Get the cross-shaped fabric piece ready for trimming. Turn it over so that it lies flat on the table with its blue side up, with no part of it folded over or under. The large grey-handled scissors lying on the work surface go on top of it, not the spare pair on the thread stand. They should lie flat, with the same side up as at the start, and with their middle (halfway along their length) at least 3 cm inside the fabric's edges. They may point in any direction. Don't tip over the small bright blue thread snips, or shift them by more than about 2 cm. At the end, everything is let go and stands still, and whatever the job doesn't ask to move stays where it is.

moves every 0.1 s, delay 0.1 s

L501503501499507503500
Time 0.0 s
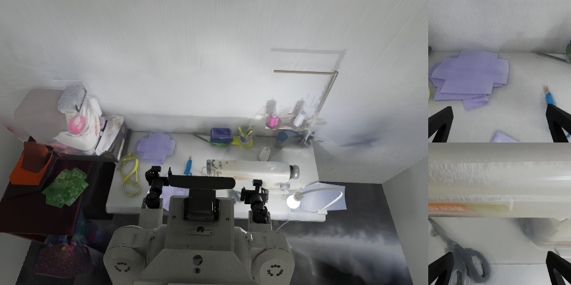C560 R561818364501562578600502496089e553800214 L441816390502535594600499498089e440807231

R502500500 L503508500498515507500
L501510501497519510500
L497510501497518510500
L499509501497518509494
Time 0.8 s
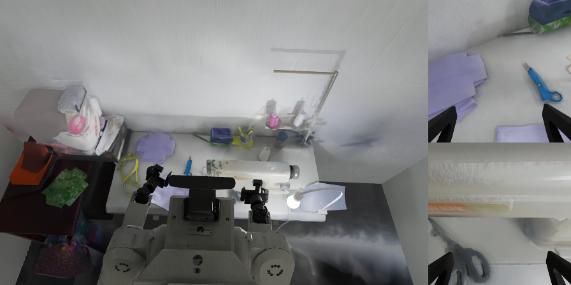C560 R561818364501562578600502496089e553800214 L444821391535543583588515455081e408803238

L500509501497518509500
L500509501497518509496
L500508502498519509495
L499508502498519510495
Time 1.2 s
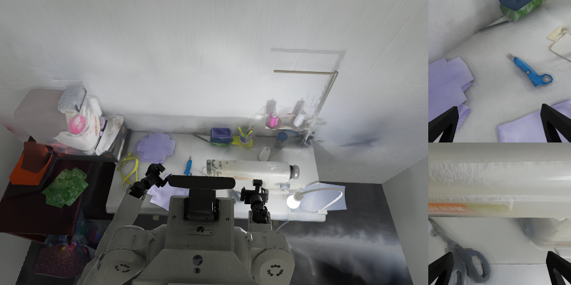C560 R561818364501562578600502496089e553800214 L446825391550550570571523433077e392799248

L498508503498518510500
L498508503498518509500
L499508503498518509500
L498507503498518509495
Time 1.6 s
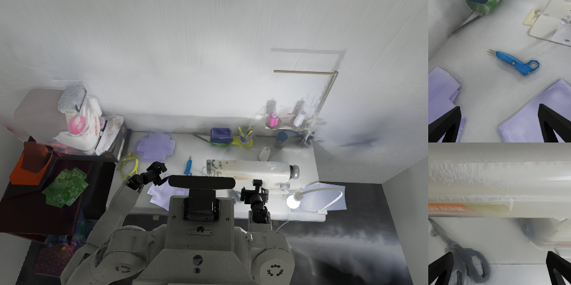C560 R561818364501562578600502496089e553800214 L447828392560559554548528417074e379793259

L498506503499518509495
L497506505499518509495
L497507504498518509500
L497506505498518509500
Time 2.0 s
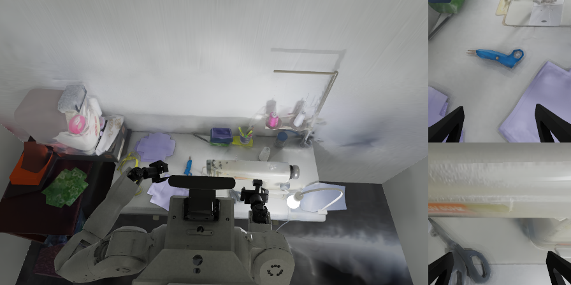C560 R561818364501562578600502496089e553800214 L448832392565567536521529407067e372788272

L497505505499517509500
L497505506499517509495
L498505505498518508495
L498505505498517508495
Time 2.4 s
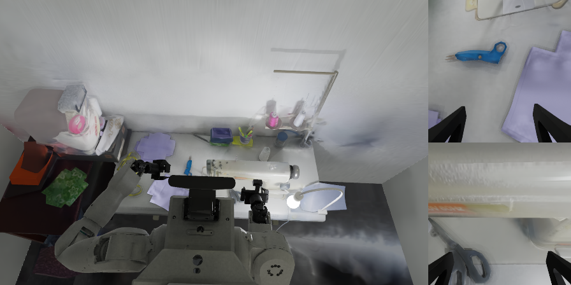C560 R561818364501562578600502496089e553800214 L449835392563576517493528404063e370785284

L498503506499515508500
L498502505500510505500
L499503503499511504500
L500506501498514506500
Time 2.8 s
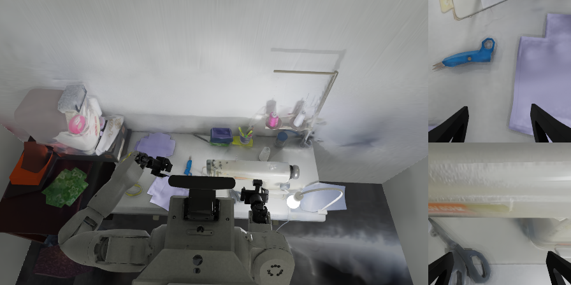C560 R561818364501562578600502496089e553800214 L449836394558581504472525407059e371784294

L501507501498511505500
L502499504500504501500
hold
L499502498
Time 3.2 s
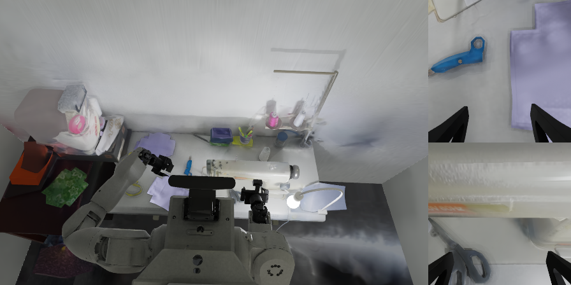C560 R561818364501562578600502496089e553800214 L450838394553585497460522411059e373784299

L499502497
L498502497
L498502498
L500501498
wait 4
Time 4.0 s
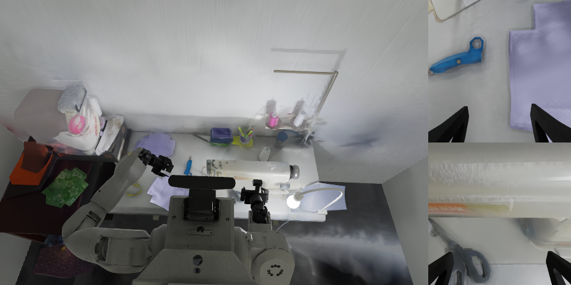C560 R561818364501562578600502496089e553800214 L449839394553585496460522411059e373785299

L505511497500500500486
L511522494500500500486
L509519495500500500494
L512519493499500500491
L510517495500500500490
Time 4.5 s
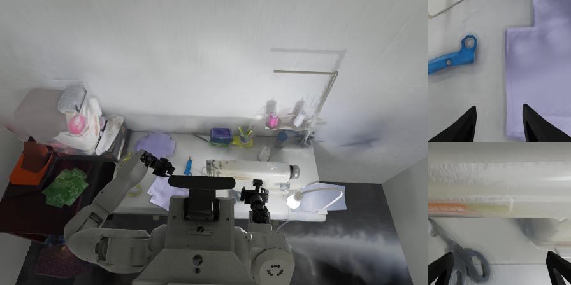C560 R561818364501562578600502496089e553800214 L451844392553585496460521411042e375786298

L510517497501500500494
L507512497
L507511496
L506510498
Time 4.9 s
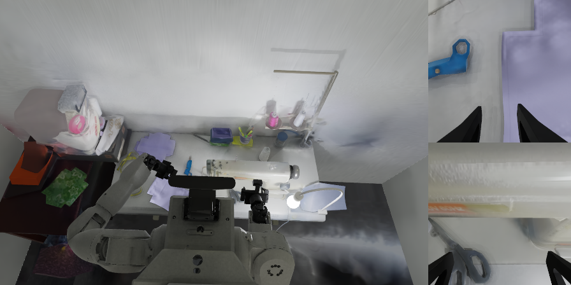C560 R561818364501562578600502496089e553800214 L454849391553585496460521411034e377788297

L505510499
L505509498
L504506498
L503507499
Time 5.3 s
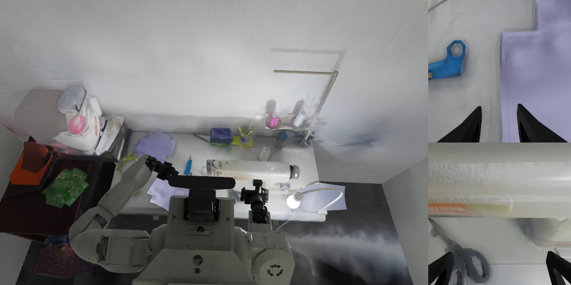C560 R561818364501562578600502496089e553800214 L455852391553585496460521411034e378790297

L503508499
L504509499
L504506499
L503503499
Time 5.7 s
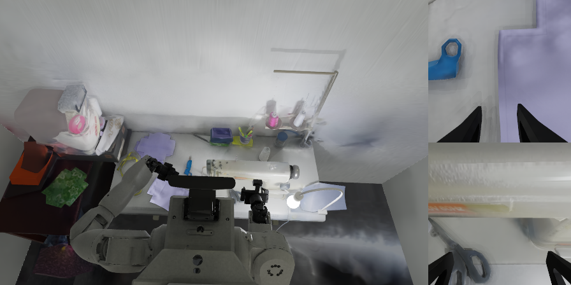C560 R561818364501562578600502496089e553800214 L455854390553585496460521411034e378790297

L502503499
L501503499
L502503499
L502503499
L501502499
L501502499
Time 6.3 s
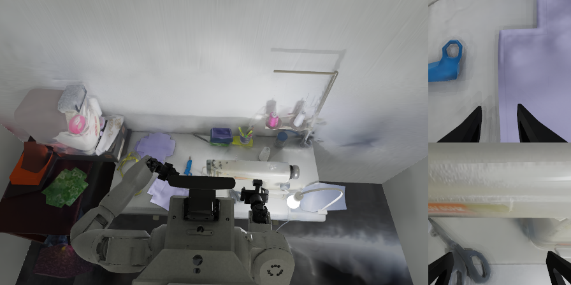C560 R561818364501562578600502496089e553800214 L456854391553585497460522411034e379790297

L500502499
L500502499
L500502499
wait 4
L500501499499499500466
L500501499499499500466
L500500500500500500481
L499499500500500500492
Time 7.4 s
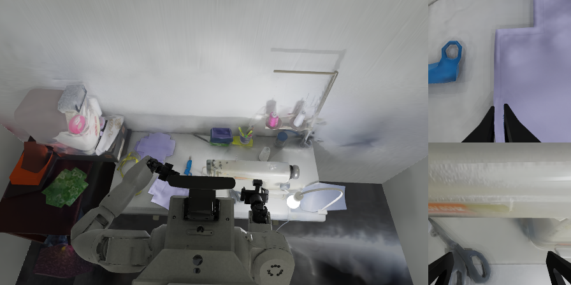C560 R561818364501562578600502496089e553800214 L456855391553584497460522411009e379791297

L499499500500500500492
L500499500500500500492
L500499500
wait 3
L488494504500494500492
L476488507500488500492
L470491507500485500492
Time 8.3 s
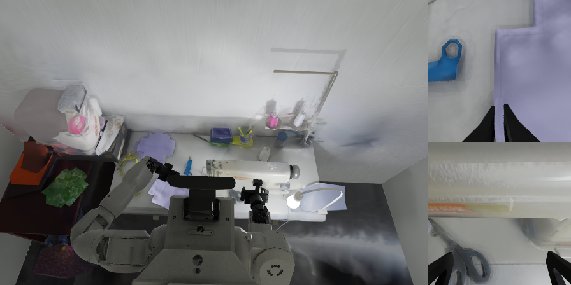C560 R561818364501562578600502496089e553800214 L455854390553584498464521409009e378790295

L469494509501487500492
L477498507501489500492
L489499504500494500492
L491498503500495500492
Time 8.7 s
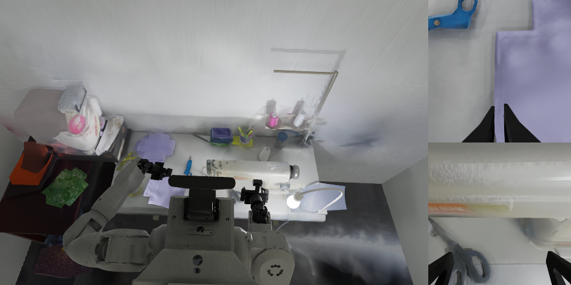C560 R561818364501562578600502496089e553800214 L444853393552585508480521404009e374788291

L491496506501495499492
L490497505501495499492
L490497506501495499492
L490497506501495500492
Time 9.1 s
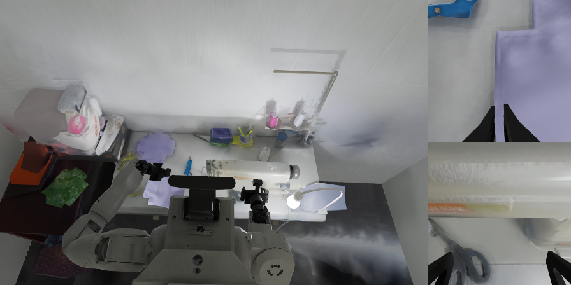C560 R561818364501562578600502496089e553800214 L442854393552585510485521403009e374788289

L491497506501495500492
L491497505501496500492
L492496506501496499492
L495496505
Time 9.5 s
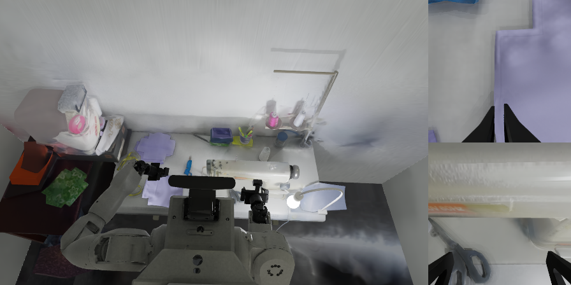C560 R561818364501562578600502496089e553800214 L439854394552585513490521403009e373788288

L497496505
L498496504
L498496504
L498496504
L499495505
L499496504
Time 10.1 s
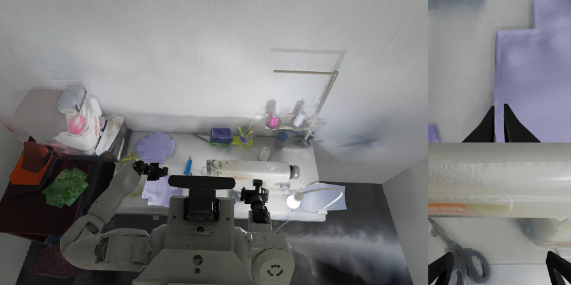C560 R561818364501562578600502496089e553800214 L438854394552584514492521403009e373787287

L499497503
L499498501
hold
hold
hold
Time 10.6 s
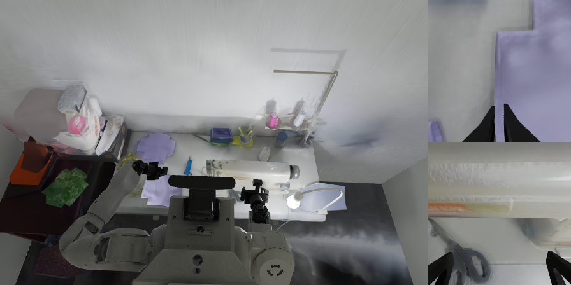C560 R561818364501562578600502496089e553800214 L438854395552584514492521403009e372787287

hold
L501487509502500500492
L502474517504500500492
L502461521506500500492
L500455522506500500492
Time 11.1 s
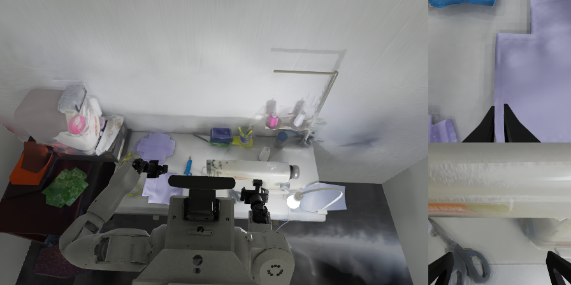C560 R561818364501562578600502496089e553800214 L439848398552584517493524403009e372787289

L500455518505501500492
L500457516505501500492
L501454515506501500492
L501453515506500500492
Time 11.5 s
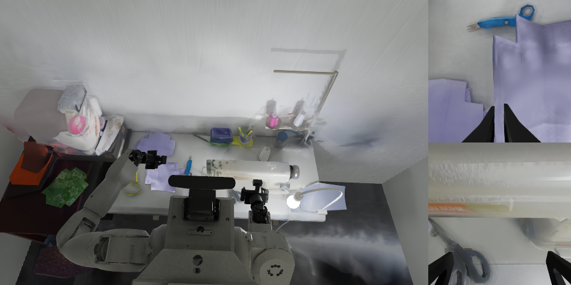C560 R561818364501562578600502496089e553800214 L439831406552582524493532405009e370783292

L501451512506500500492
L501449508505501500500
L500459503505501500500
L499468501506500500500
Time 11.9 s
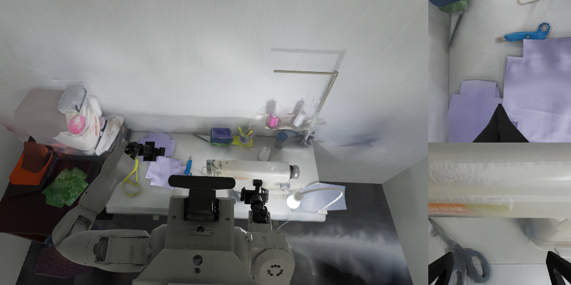C560 R561818364501562578600502496089e553800214 L439811410553579530493539408000e367780295

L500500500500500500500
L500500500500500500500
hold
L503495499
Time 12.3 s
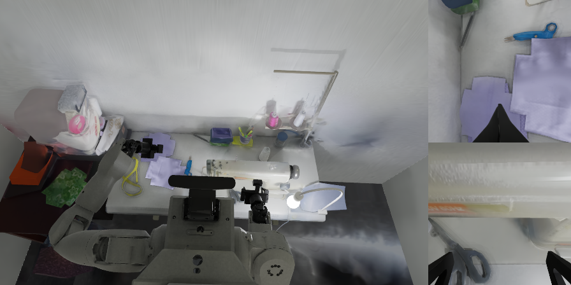C560 R561818364501562578600502496089e553800214 L438806411553578533494542409000e365778295

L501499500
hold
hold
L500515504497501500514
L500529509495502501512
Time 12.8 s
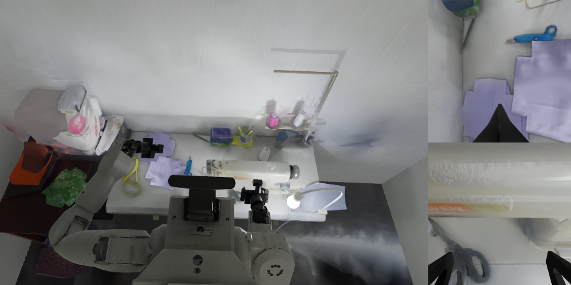C560 R561818364501562578600502496089e553800214 L438806411553578533494542410001e366778295

L500531510495503500510
L503530510495503500512
L501531512494503500512
L500526513495502500507
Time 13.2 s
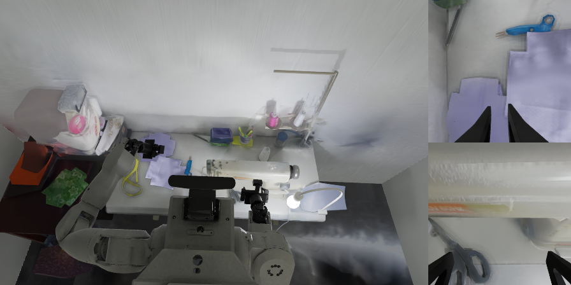C560 R561818364501562578600502496089e553800214 L437819415553581525490535407019e370781300

L501527513495502500513
L501528511495503501512
L501527512496502500507
L502515507
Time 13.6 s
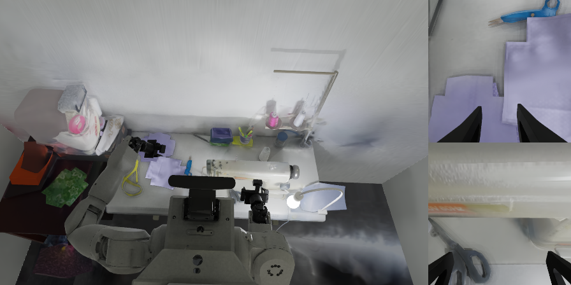C560 R561818364501562578600502496089e553800214 L437830419553583518488528405034e375784306

L502512505498502500512
L502513505497502501512
L500514507497501501507
L503511505
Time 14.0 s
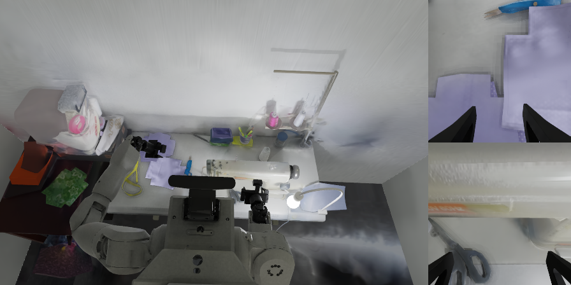C560 R561818364501562578600502496089e553800214 L436836421553584514486525404045e378786309

L503509503499502500500
L502509502
L501508503498501500500
L502507503
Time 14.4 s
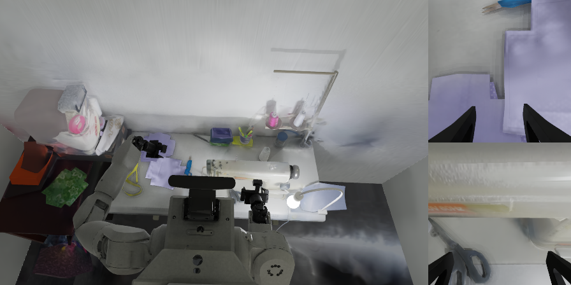C560 R561818364501562578600502496089e553800214 L436839422553584512485523404045e381786311

L503507503499501500500
L503505501
L502503500
L502501500
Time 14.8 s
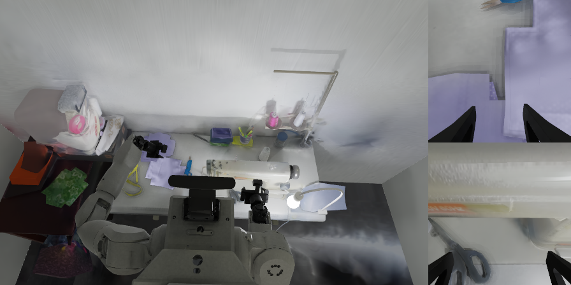C560 R561818364501562578600502496089e553800214 L437842423553584511485522404045e382787312

hold
hold
L509510499499501500488
L515518498499501500488
L514515498500501500494
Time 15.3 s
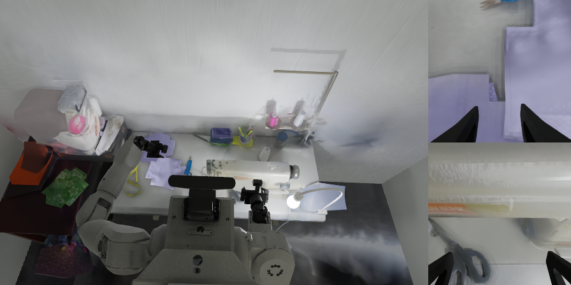C560 R561818364501562578600502496089e553800214 L438844423552585510484521404036e383787313

L513513498500500499488
L509512499500500499488
L508512499500500500494
L507511499
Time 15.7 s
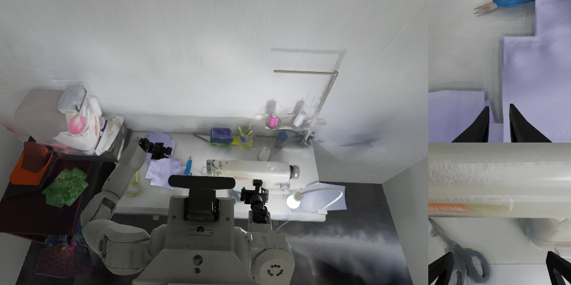C560 R561818364501562578600502496089e553800214 L442848423553584509483521404019e386790314

L507510498
L504510498
L501509499
L501509498
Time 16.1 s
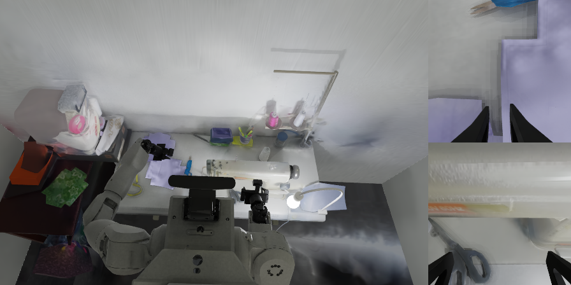C560 R561818364501562578600502496089e553800214 L444851423553584510483521404020e388791314

L502509498
L503509498
L502507498
L501504498
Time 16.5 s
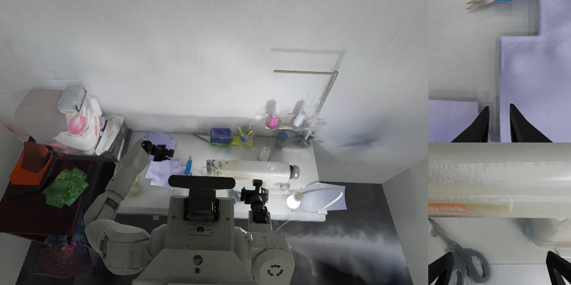C560 R561818364501562578600502496089e553800214 L445854423553584510483521404020e389791314

L500502499
L500502499
L500502499
L500502499
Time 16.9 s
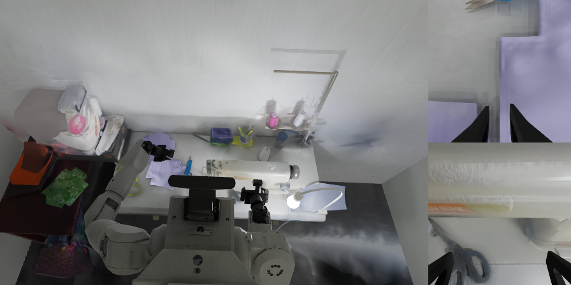C560 R561818364501562578600502496089e553800214 L445854423553584510483522404020e389791314

hold
L500502499
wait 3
L500502498
L499503498
L500503498
L500503498
L499503498500499500480
L499503498500500500480
L499502498500500500492
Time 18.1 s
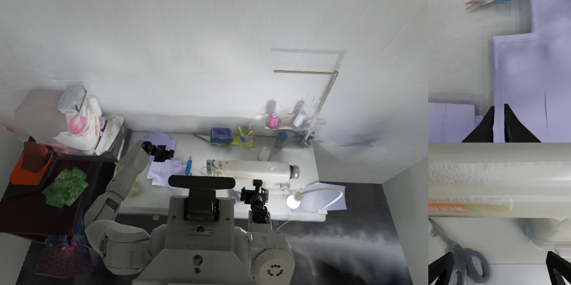C560 R561818364501562578600502496089e553800214 L445855423553584511483523404009e389792313

L499501499499500501492
L499501499499500501492
hold
hold
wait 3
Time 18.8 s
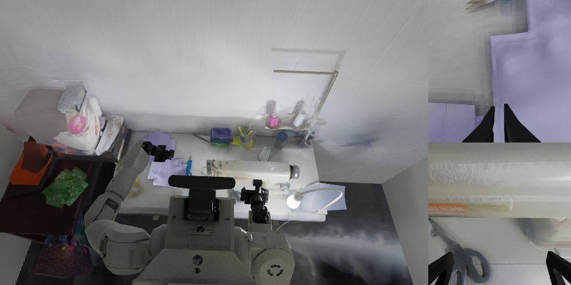C560 R561818364501562578600502496089e553800214 L445855423553584511484522404009e389792313

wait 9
L495496494500499500492
L490492488
L489490481501497499492
L486488482501495499492
L491490479502494499492
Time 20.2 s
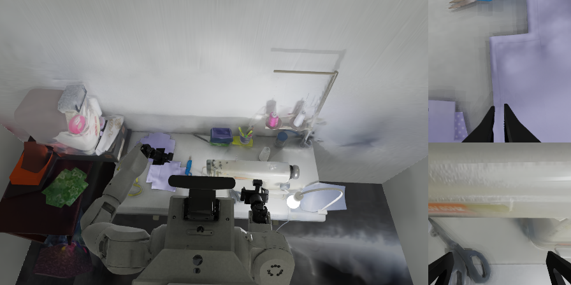C560 R561818364501562578600502496089e553800214 L443854416552585510485520403009e385791308

L496491479503494498492
L500492487502496498492
L500492489502496498492
L500492490502495498492
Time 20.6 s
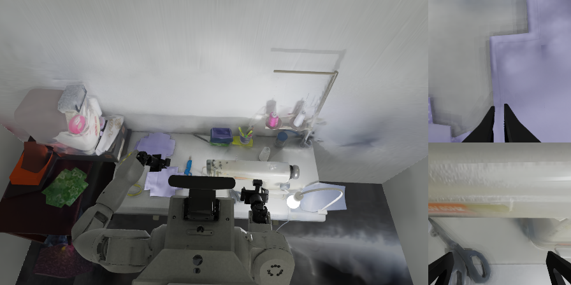C560 R561818364501562578600502496089e553800214 L440854407551585513492519402009e380791298

L501492486502496498492
L500492495503498498492
L499491498503498498492
L499490499503497498492
